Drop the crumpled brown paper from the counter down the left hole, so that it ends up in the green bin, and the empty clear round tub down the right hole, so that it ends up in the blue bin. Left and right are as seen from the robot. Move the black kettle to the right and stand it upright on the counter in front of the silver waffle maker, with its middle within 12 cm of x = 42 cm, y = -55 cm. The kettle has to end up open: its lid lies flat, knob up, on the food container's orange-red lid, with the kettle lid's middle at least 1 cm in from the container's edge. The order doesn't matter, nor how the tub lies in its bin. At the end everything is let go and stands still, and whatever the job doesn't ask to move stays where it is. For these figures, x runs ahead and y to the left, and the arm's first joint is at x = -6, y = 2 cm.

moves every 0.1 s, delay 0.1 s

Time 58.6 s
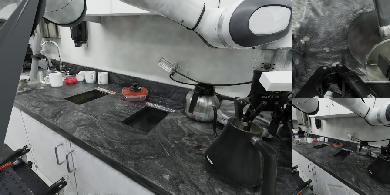C522 R583555333514599499403514519068e454479326

R486451496498501502521
R484450494498501503511
R485464493497501503500
R486477492497502503500
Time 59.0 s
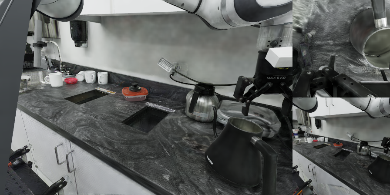C522 R582542335514599501403514518089e453477325

R488489491496502503500
R488495491496502503500
R489496492496502503500
R489496492496502503500
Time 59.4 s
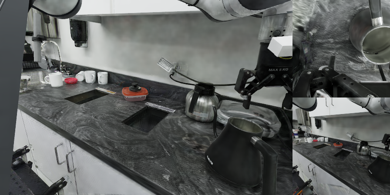C522 R582541334514599501403514518089e452476325

R490496494497502502500
R492495496
R494496499
R495498500
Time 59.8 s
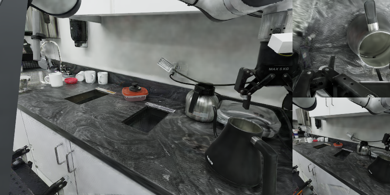C522 R580540332512599498403513519089e452475325

R496500501
R497502501
R499502500
hold
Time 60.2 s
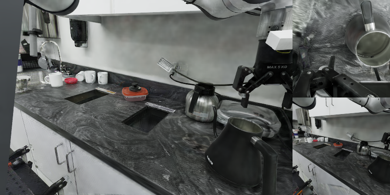C522 R579540333511599498403512520089e451474325

hold
R503500500
R503499501
R503499501
R503500501
R503500501
R503500501
R502500501
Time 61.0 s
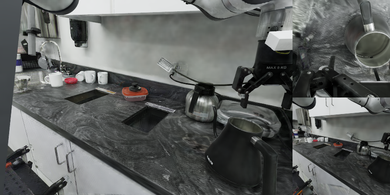C522 R579540332512599497403512520089e451474325

hold
hold
hold
hold
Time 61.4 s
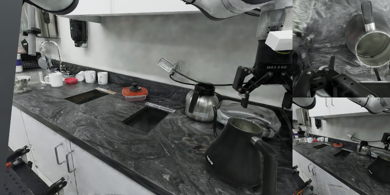C522 R579539332512599497403512520089e451474325

hold
hold
hold
hold
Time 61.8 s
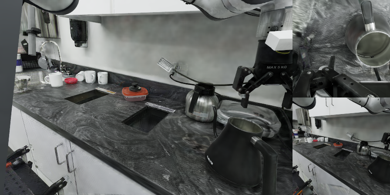C522 R579539332512599497403512520089e451474325

hold
hold
hold
hold
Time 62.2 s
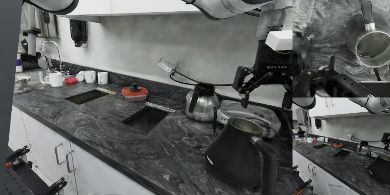C522 R579539332512599497403512520089e451474325

hold
hold
hold
hold
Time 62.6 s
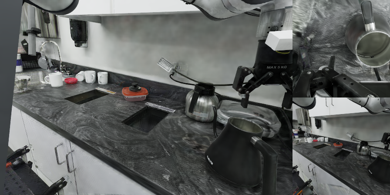C522 R579539332512599497403512520089e451474325

done
